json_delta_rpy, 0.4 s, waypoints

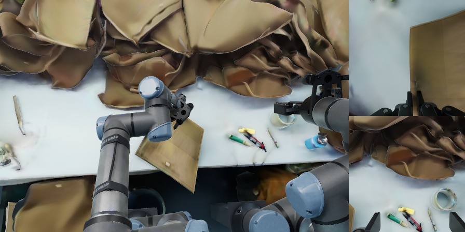R 373 -285 402, 44 -1 -90, 2 -100 2, 88. L 450 33 119, 1 -35 -94, -76 60 -24, 9. Camera 140 108 1096, 29 -5 -95, -6 -100 3

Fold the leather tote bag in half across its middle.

{"left": {"position": {"x": 26.0, "y": -18.2, "z": 14.8}, "rotation": {"roll": 1.3, "pitch": 1.3, "yaw": 0.1}, "grip": 0.00}}
